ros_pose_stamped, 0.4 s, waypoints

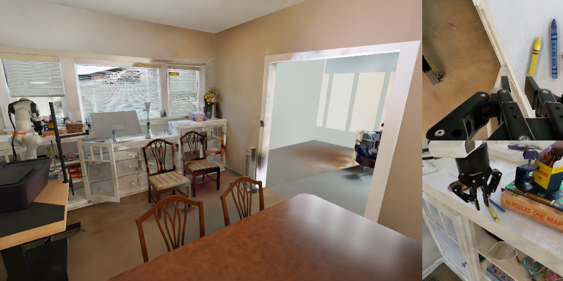R 630 -24 443, 10 -2 -99, 92 -39 10, 24. Camera -2570 -512 1000, 82 -51 -25, -52 -85 0
pose: {position: {x: 0.6295, y: -0.0237, z: 0.4430}, orientation: {x: 0.832, y: 0.553, z: 0.035, w: 0.038}}
gripper: {position: 0.0244}

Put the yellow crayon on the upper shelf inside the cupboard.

pose: {position: {x: 0.6594, y: -0.0304, z: 0.4331}, orientation: {x: 0.857, y: 0.513, z: 0.020, w: 0.040}}
gripper: {position: 0.0249}
